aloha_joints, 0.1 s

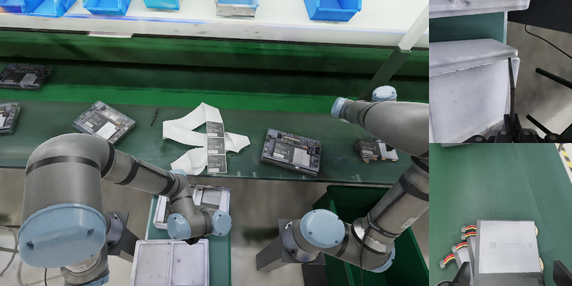R joints -109 -112 -111 -46 58 76, 428 -829 68, -17 -51 -84, -98 14 11, 87. L joints -160 -108 -133 -60 122 -255, 106 119 -23, 34 60 -73, -5 78 62, 5. Camera -193 -28 975, 54 0 -84, 4 -100 3
[-2.788, -1.878, -2.329, -1.049, 2.124, -4.449, 0.06, -1.907, -1.952, -1.931, -0.811, 1.009, 1.331, 1.00]

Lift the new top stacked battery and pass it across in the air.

[-2.739, -1.946, -2.340, -0.945, 2.149, -4.401, 0.01, -1.982, -2.033, -1.877, -0.734, 1.013, 1.236, 1.00]
